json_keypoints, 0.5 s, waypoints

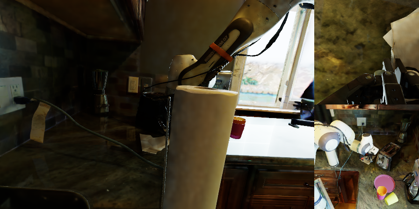R 599 110 38, 14 -1 -99, 38 93 5, 9. Camera 124 558 302, 77 -61 -20, -61 -79 8
{"arm": {"points": [581.5, 110.7, 156.3, 593.4, 96.5, 36.9, 604.3, 123.0, 38.3]}}

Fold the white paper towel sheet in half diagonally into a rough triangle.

{"arm": {"points": [587.9, 112.5, 157.8, 602.0, 101.8, 38.7, 609.5, 120.3, 39.6]}}
